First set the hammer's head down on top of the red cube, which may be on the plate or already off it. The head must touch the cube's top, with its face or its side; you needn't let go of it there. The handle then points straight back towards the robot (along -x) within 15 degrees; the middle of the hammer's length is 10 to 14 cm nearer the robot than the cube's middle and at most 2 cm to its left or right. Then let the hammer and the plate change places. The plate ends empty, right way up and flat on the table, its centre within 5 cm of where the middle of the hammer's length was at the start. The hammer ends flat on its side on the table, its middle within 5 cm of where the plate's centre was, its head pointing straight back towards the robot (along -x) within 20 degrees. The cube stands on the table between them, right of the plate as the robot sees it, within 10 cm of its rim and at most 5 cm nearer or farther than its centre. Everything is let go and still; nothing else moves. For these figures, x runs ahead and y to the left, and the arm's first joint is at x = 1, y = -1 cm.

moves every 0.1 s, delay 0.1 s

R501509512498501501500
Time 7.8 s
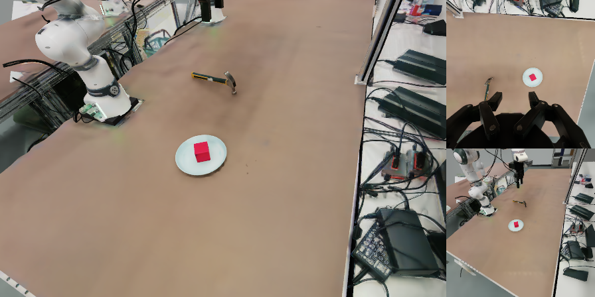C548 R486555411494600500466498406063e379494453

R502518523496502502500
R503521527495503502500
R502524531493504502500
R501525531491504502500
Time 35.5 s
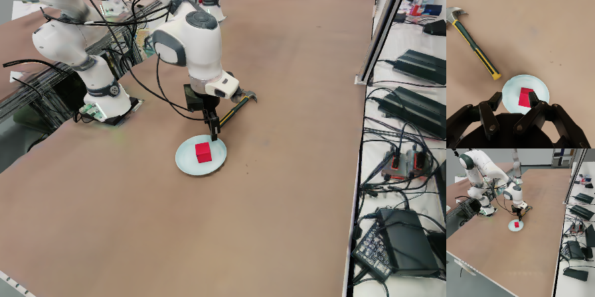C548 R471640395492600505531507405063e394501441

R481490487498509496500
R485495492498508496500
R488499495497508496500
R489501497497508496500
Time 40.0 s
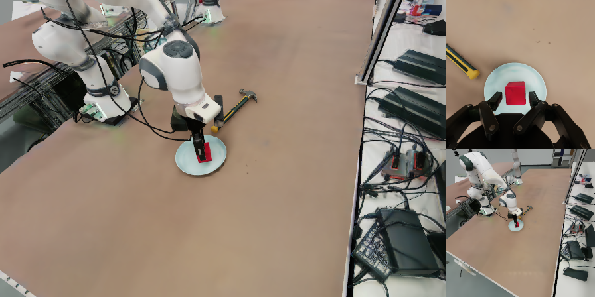C548 R464654386499600499513500401063e396504436

R503508500501496500500
R503505500501497500500
R503503500
R502501501
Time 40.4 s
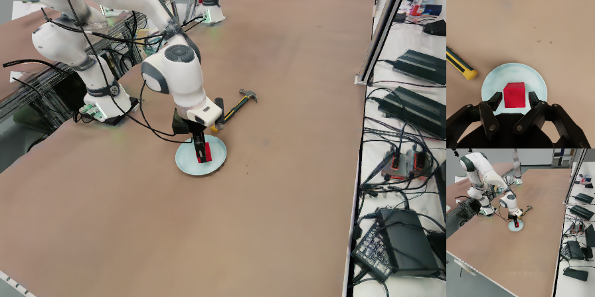C548 R464656386499600500514500401063e397505436

R502500501
R501499502
R501499502
hold
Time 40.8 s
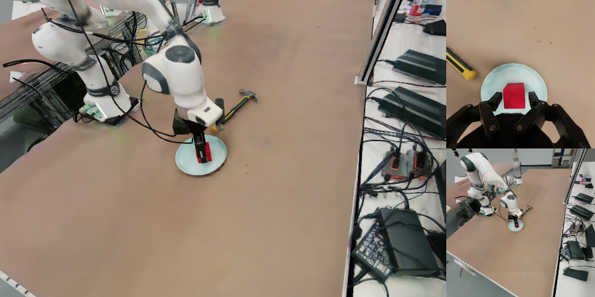C548 R464656386499600500514500401063e397505435

hold
hold
hold
hold
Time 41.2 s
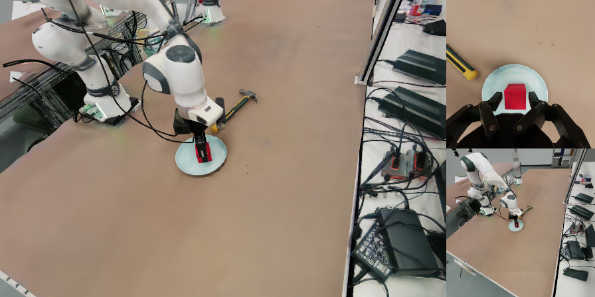C548 R465656386499600500516500401063e397505436

hold
hold
hold
hold
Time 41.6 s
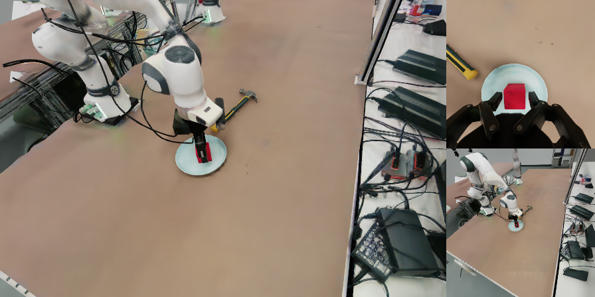C548 R464656386499600500516500401063e397505435

hold
R500499500500500500460
R499499500500500500460
R500499500500500500460
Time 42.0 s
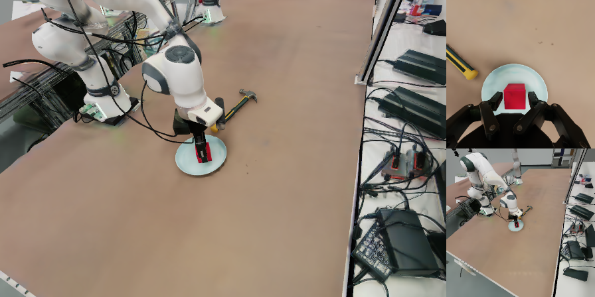C548 R464656386500600500516500401057e397505435

R500499500500500500460
R500499500500500500460
R499499500500500500460
R499482504500503500460
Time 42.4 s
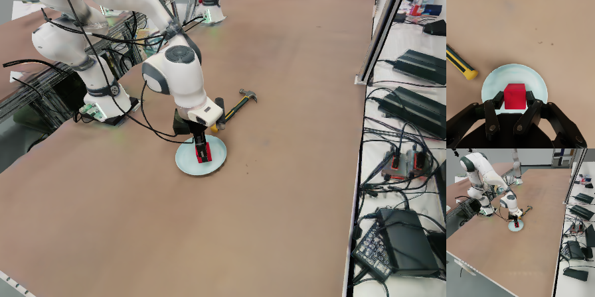C548 R464656386500600500516500401050e397505435

R499465508500506500490
R497462523500508500490
R496464537500509500490
R493472549500508500490
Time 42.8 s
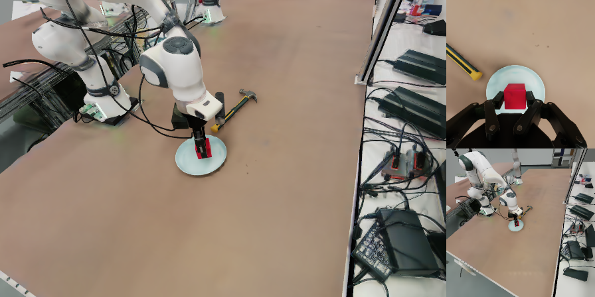C548 R465649387500600500512500401050e394503438

R491483542500506501490
R489491543500506501490
R489496544499506501490
R489499548499506501490
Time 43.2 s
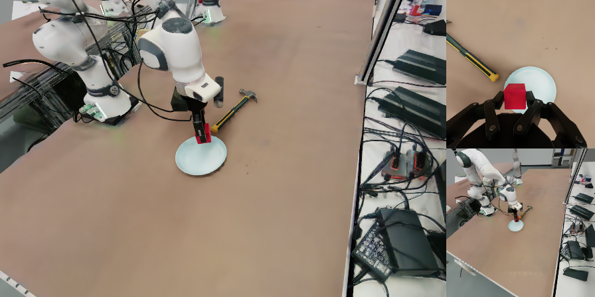C548 R465644399500600501508501400050e388498444

R492499539499505500490
R493498540498504500490
R494498540498505499490
R494498545498505499490
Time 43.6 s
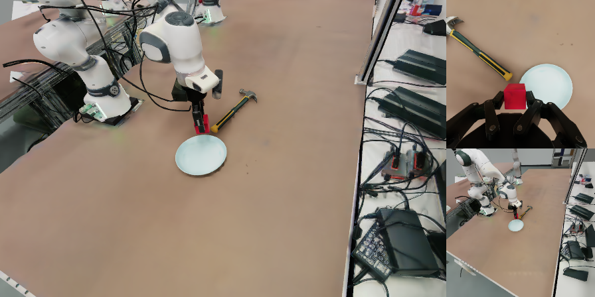C548 R463645412499600502504502400050e386496448

R494498537498504499490
R494498538498504499490
R494498540498505499490
R494499545498505498490
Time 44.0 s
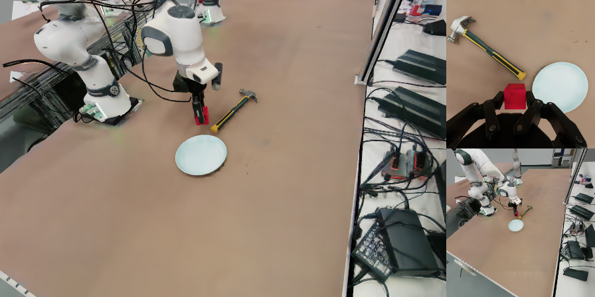C548 R462645424498600502502502400050e384495452

R495498537498504498490
R494498538498505498490
R494498540498505498490
R495499545498506498490
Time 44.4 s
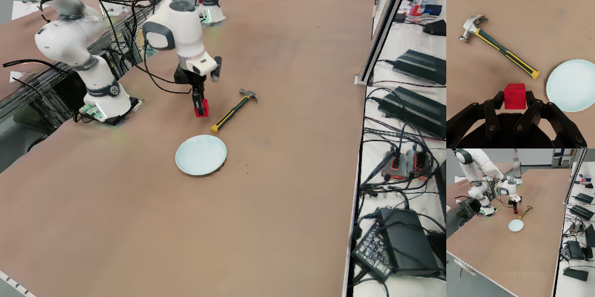C548 R461645436498600502499502400050e381494455

R495499537498505498490
R495502538499505498490
R495504538499506499490
R495506539499506499490
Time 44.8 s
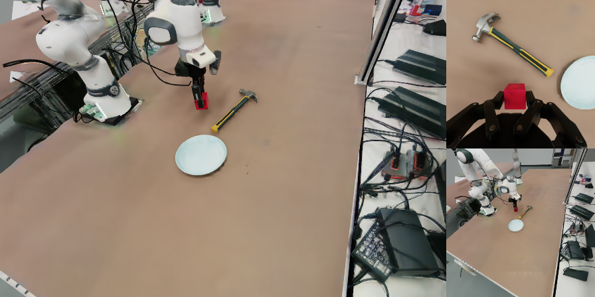C548 R460646448499600501496501400050e380493458

R496506535499506498490
R497512526499506498490
R498516516499506498490
R498519510499506499490
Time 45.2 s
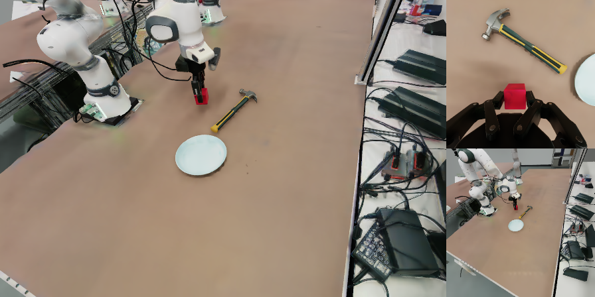C548 R459647457499600501493501400050e381494460

R499520507499505499490
R500518506499504500490
R501516505499504500490
R501515505499503499490
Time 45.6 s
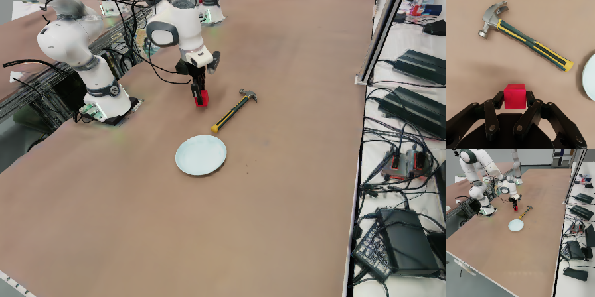C548 R458652459499600501488501401050e384495459

R502514505499503499490
R502514505498503499490
R502511505
R502508504
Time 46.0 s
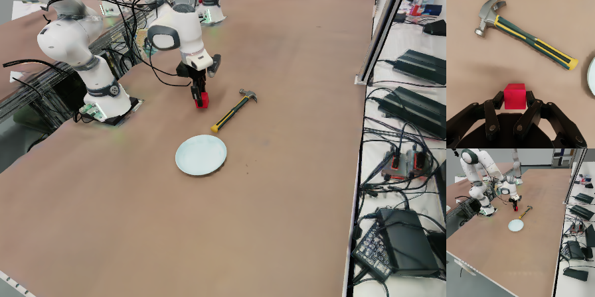C548 R458655460499600501486501401050e387496459

R502506503
R502504501
R502504501
R502503501
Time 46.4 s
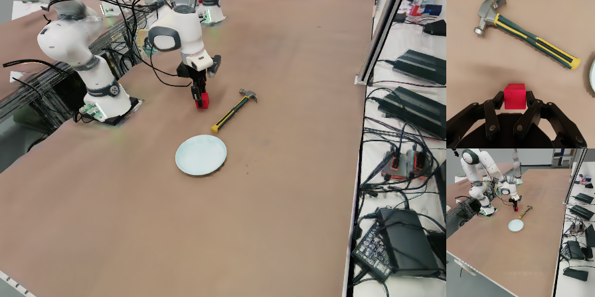C548 R458656460499600501485500401050e388496459

R501503500
hold
hold
hold
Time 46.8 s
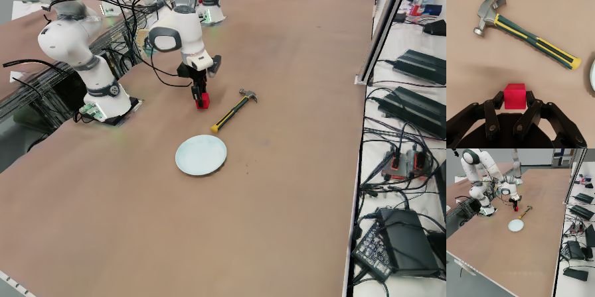C548 R459656461500600500485500401050e389496459

R500501499500500500514
R500500499500500500513
R500500500500500500513
R500499500501500500509
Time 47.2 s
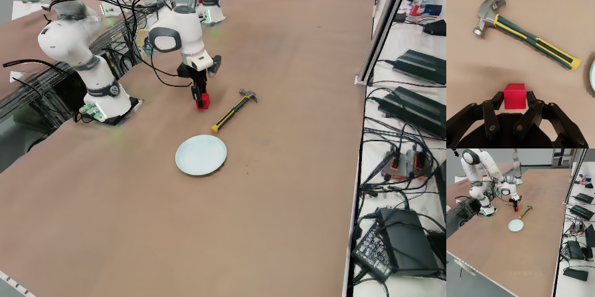C548 R459656460500600500485500401058e388496459

R500481500
R500464500
R504449489499504502500
R506438479497507503500
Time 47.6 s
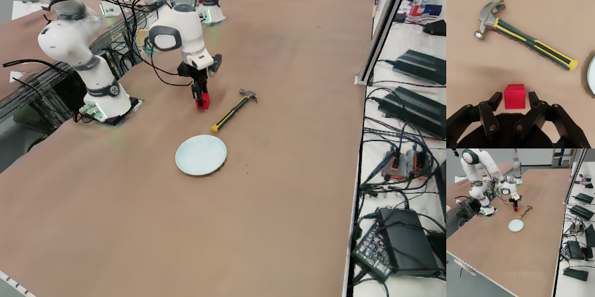C548 R460653460500600499484499401063e387496459

R510449468496512504490
R511465459495515504490
R510482457494515505491
R510493456494516506492
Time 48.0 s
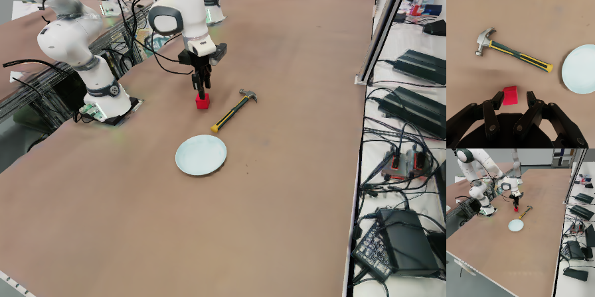C548 R465640451499600495473495404054e379493460

R513498457494516507493
R515500460495515507493
R517500459495516507492
R518500458495516507494
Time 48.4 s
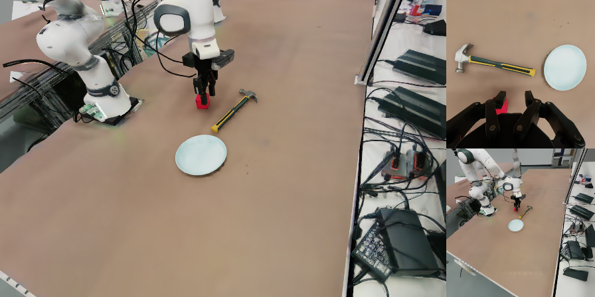C548 R469639438494599489458488410046e383494457

R518499459495516506495
R518499459495516506493
R519498458495516507493
R518498460495516507495
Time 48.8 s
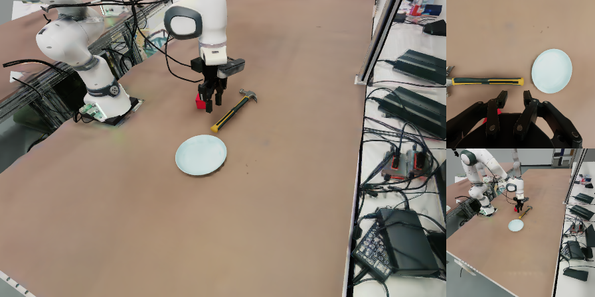C548 R474639425488598485444481419036e391498453

R519498460495516507494
R517499463495515506494
R515499467496513506494
R513499473497511505500
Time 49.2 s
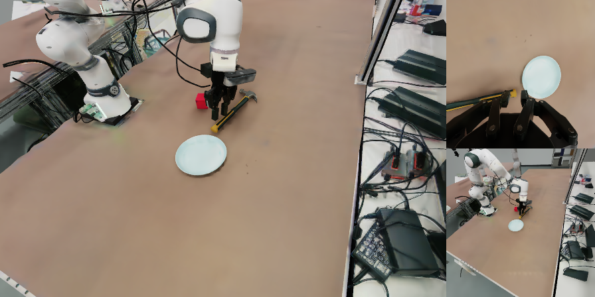C548 R480639413481596481433474430027e398502449

R508503480498509505500
R504505486498508504500
R501507490499507504500
R499506493499505504500
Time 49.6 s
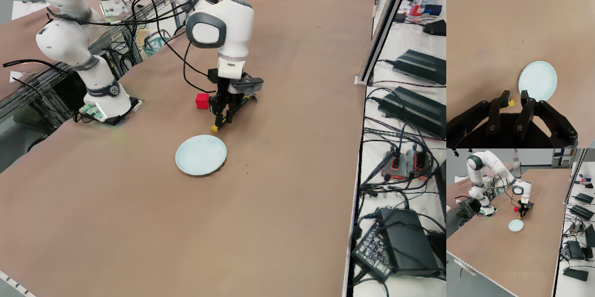C548 R483641406478595480427470438027e404506447

R498504495499504504500
R498502496499504504500
R498502496500504503500
R498501496500504503500
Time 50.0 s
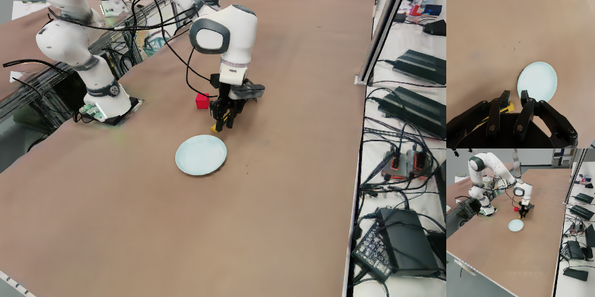C548 R483644403475595479425468442027e407508446

R498500498500503503500
R498498500501502503500
R498496502501501503500
R498495503
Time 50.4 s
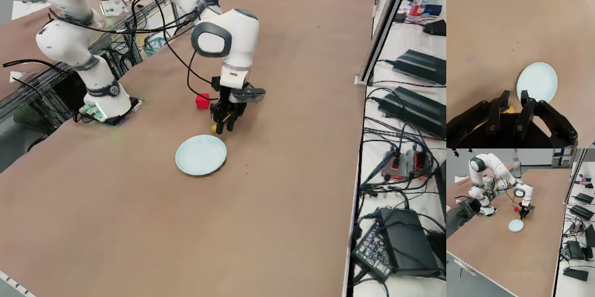C548 R483646402474594479424467444027e408509445

R498494503
R497494503
R499495504
R499497504
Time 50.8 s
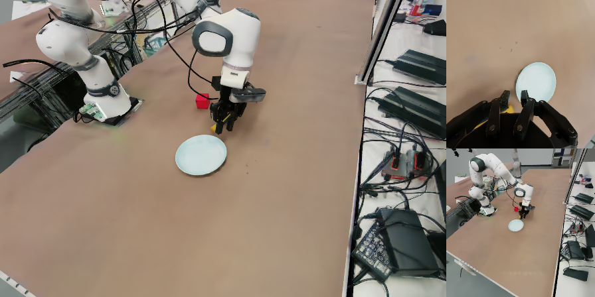C548 R483645401473594479424465445027e408510445

R500499504
R500500503
R499500502
hold
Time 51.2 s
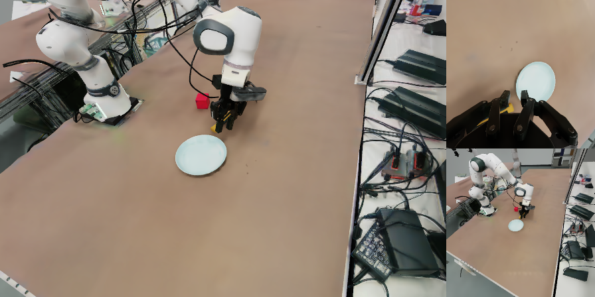C548 R483644402472594479425465444027e408510445

hold
hold
hold
hold
hold
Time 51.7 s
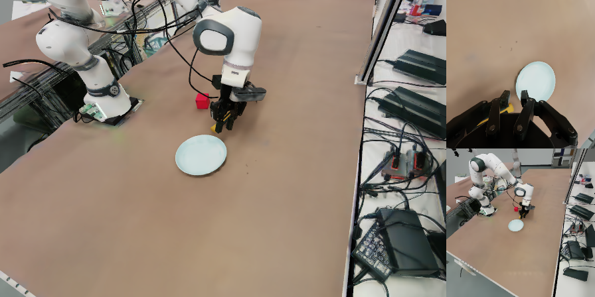C548 R483644402472594479424465445027e408510445

hold
R497510498
R494518496
R493523495
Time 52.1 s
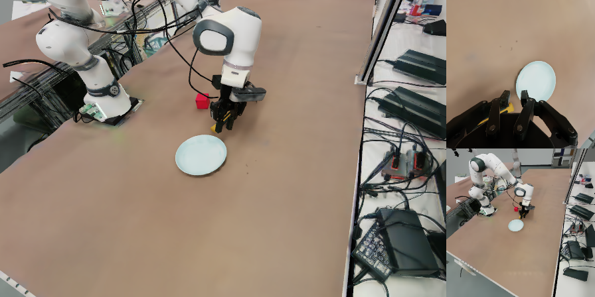C548 R482645402471594480424465445027e408510445

R494526494
R497524494
R498520494
R499517494
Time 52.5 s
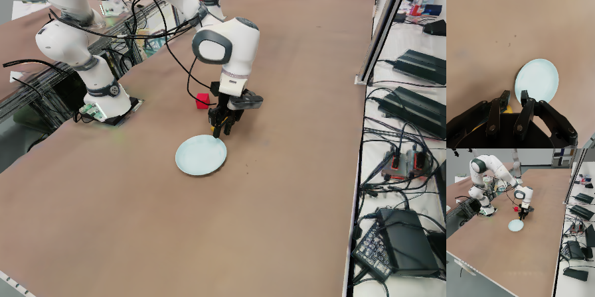C548 R480651402470594481424465445027e410511444

R499514493
R499513493498499498500
R499513492498499498500
R499512493498499498500
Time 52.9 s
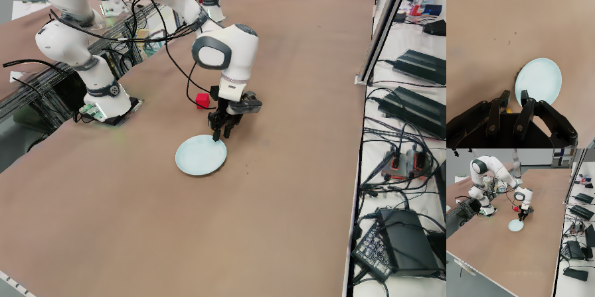C548 R479654401470594482424465445027e411513443

R500510493498499498500
R501507494498498498500
R501505494498498498500
R501504494498498498500
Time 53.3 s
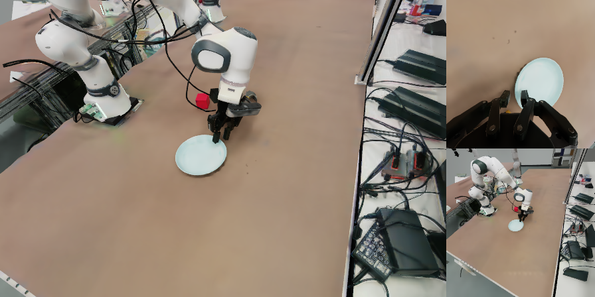C548 R479656401471594482424466445027e412513443

R501504494498498499500
R500503495
R500502496
R500501498
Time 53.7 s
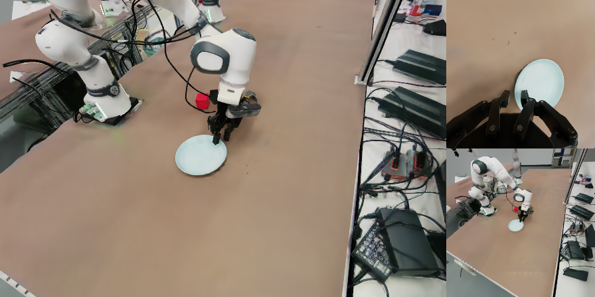C548 R479657400472594481424466444027e412513442

hold
hold
hold
hold
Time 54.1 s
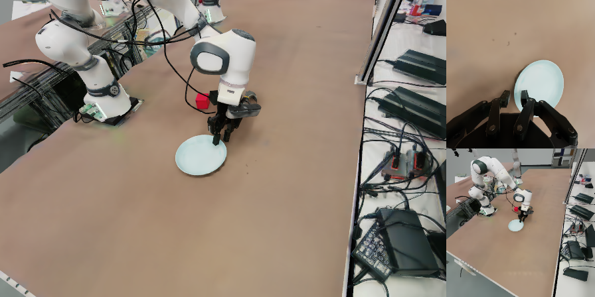C548 R479657399472594480425466444027e412514442

hold
hold
hold
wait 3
R500500500500501500474
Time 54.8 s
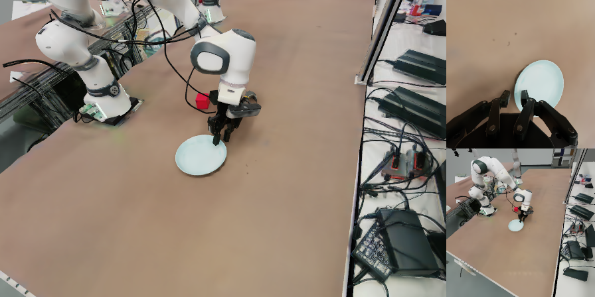C548 R479657399472594480425466444027e412514443

R500500500500501500474
R500500500500501500475
R501500500500501500483
R500500500500501500490
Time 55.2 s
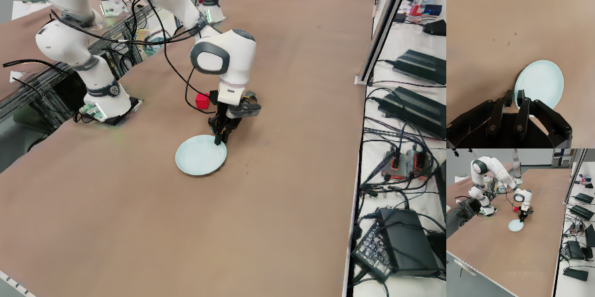C548 R479657399472594480425466444008e412514443

R500500501500501500495
R500482501497502504495
R499463500494504509495
R500441504491507514495
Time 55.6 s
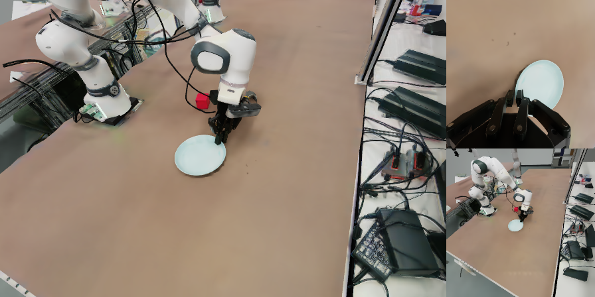C548 R478656399470593480425464445005e412513443

R502426508489510517495
R504435522491514514500
R504452532493517510500
R502472533496516507500
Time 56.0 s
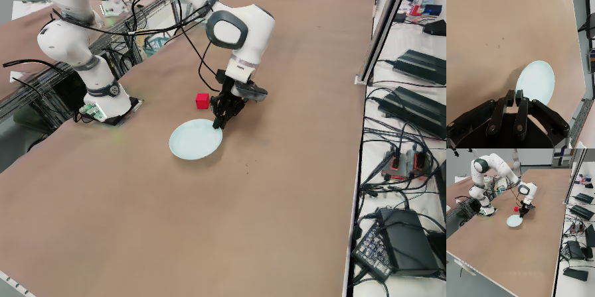C548 R479638403455586475425448458004e413513448

R501487539499518505497
R502495543501519503497
R503499543502519502497
R504500546502519502497
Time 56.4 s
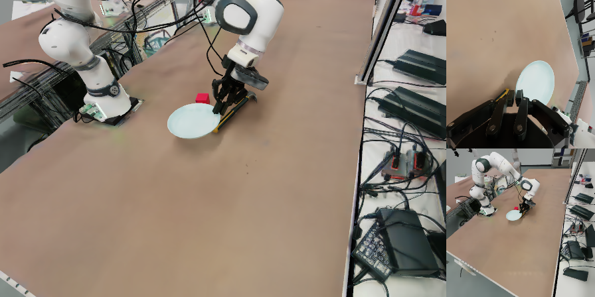C548 R479633414448583480421444473004e414513451

R505499549502520502497
R505499548502519501497
R505498550503519501497
R505497551503520501497
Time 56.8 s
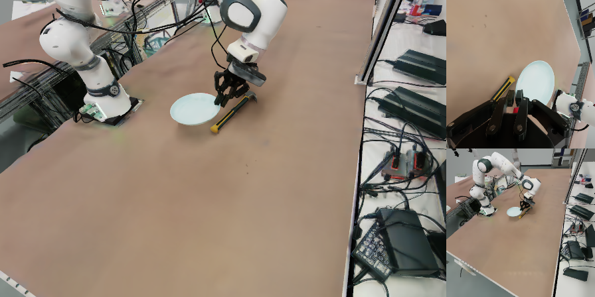C548 R480633427445583490418444489004e416515453

R504497548503519501497
R504496549503519501497
R504496552503520502497
R504496549503518502497
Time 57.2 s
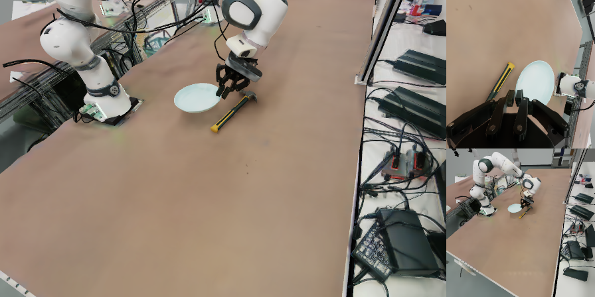C548 R481634440445584501417445505004e416515455

R504496551503519502497
R505496552503520501497
R504496549503519501497
R503496550503519501497
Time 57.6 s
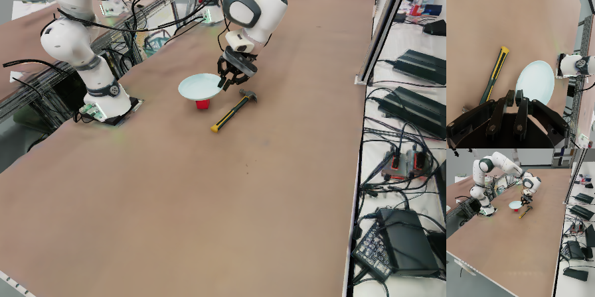C548 R482634454446583512419445521004e416515457

R503496552502520500497
R502497549502519500497
R502499550502519499497
R501500552502520498497
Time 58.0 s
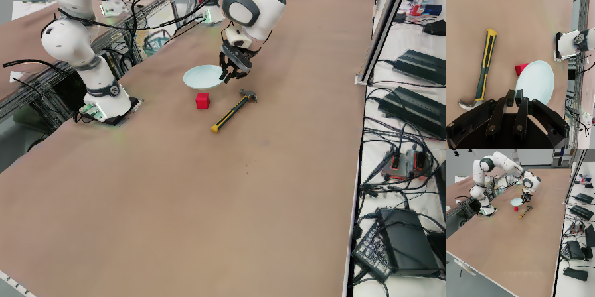C548 R484634467448583522425444536004e416515459

R501500548502519497497
R499512539500515494497
R498522530498512492497
R496528523497509492497
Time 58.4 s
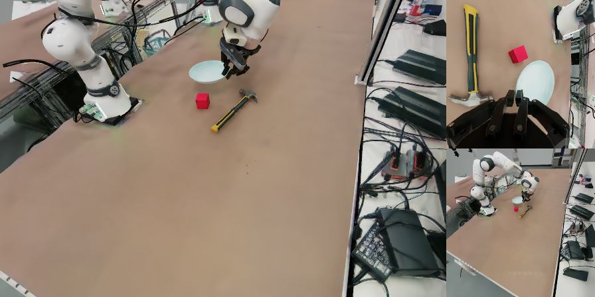C548 R486638479455585528430447548004e415514461

R494524519498507493497
R495520514498505494497
R496516510499504494497
R498512507500503495497
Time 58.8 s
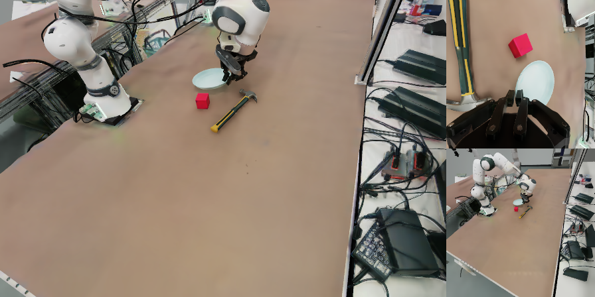C548 R485648483462589526430454555004e415513463

R498509506500502495497
R498507506500502496497
R499506506500502496497
R499506506500502496497
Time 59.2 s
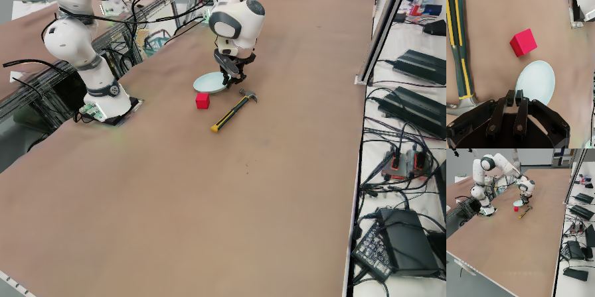C548 R485652483465590524429458556004e415513464

R499508506500502496497
R498509506500502496497
R498507507500502497496
R498505507
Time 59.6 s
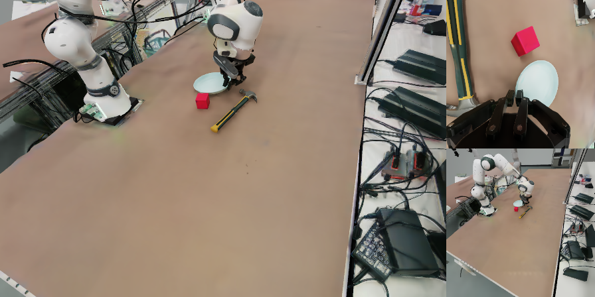C548 R485654483467592524428460557004e415513465

R498503507
R499502506
R499501506
R499501506
